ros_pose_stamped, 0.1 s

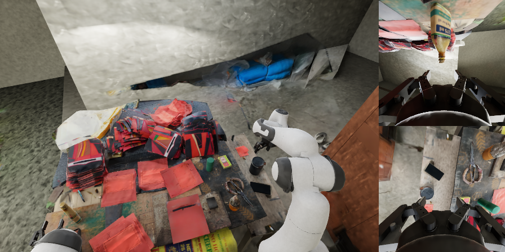R 572 -500 210, -1 9 -100, -12 99 9, 85. L 403 714 201, 99 -12 0, 12 99 0, 65. Camera -100 149 1194, 71 -17 -69, -23 -97 0
right_pose: {position: {x: 0.5716, y: -0.5001, z: 0.2096}, orientation: {x: 0.062, y: -0.997, z: -0.043, w: 0.002}}
right_gripper: {position: 0.0849}
left_pose: {position: {x: 0.4032, y: 0.7135, z: 0.2014}, orientation: {x: 0.040, y: 0.705, z: -0.043, w: 0.706}}
left_gripper: {position: 0.0647}

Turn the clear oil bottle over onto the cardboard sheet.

right_pose: {position: {x: 0.5715, y: -0.5000, z: 0.2096}, orientation: {x: 0.062, y: -0.997, z: -0.043, w: 0.002}}
right_gripper: {position: 0.0850}
left_pose: {position: {x: 0.4036, y: 0.7158, z: 0.1992}, orientation: {x: 0.040, y: 0.706, z: -0.042, w: 0.706}}
